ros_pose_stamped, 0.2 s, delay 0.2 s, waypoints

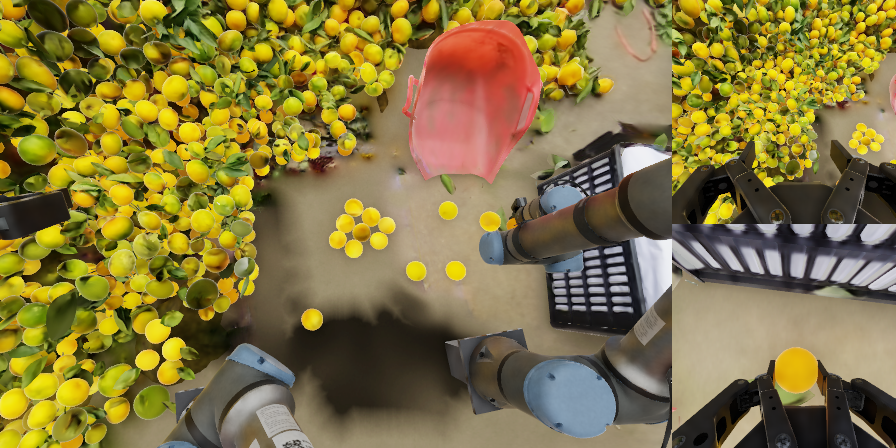R 347 -574 15, -2 -27 -96, -100 6 0, 47. L 380 378 606, 49 -2 -87, -2 -100 0, 88. Camera 239 94 958, 20 -11 -97, -16 -98 8
right_pose: {position: {x: 0.3465, y: -0.5743, z: 0.0148}, orientation: {x: 0.678, y: -0.722, z: 0.094, w: 0.100}}
right_gripper: {position: 0.0474}
left_pose: {position: {x: 0.3797, y: 0.3777, z: 0.6065}, orientation: {x: 0.968, y: -0.011, z: 0.252, w: 0.005}}
left_gripper: {position: 0.0876}

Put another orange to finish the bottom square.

right_pose: {position: {x: 0.3455, y: -0.5691, z: 0.0334}, orientation: {x: 0.679, y: -0.722, z: 0.092, w: 0.099}}
right_gripper: {position: 0.0075}
